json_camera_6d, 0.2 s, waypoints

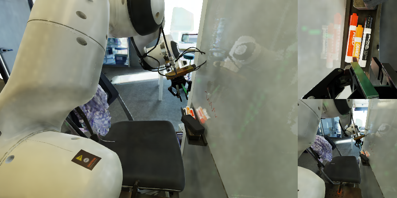R 197 -3 830, 34 90 25, -94 31 15, 26. Camera 583, 1 -89 -45
{"arm": {"position": [0.197, -0.003, 0.830], "rotation": [-0.055, 0.288, -0.956, -0.938, 0.314, 0.149], "gripper": 0.026}}

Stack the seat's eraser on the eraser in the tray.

{"arm": {"position": [0.218, 0.017, 0.880], "rotation": [-0.110, 0.422, -0.900, -0.930, 0.275, 0.243], "gripper": 0.027}}
